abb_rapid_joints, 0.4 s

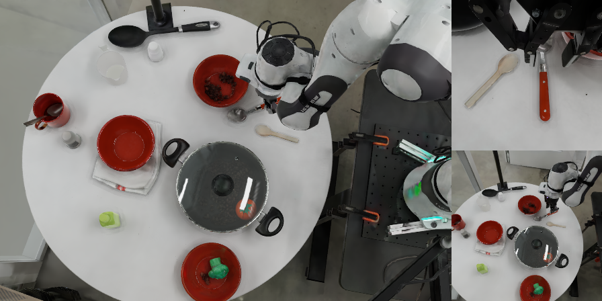R joints -33 39 5 -131 -19 170 -41, 453 -197 75, 0 0 -100, 53 -85 0, 43. Camera 500 254 1437, 3 -21 -98, -98 -18 1
MoveAbsJ [-32.6,38.8,5.5,-131.2,-18.9,169.5,-41.2], vmax, fine, tool0;
g_MoveTo 43.1;

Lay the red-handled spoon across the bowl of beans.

MoveAbsJ [-32.5,39.1,5.4,-130.8,-18.7,169.5,-41.4], vmax, fine, tool0;
g_MoveTo 42.7;
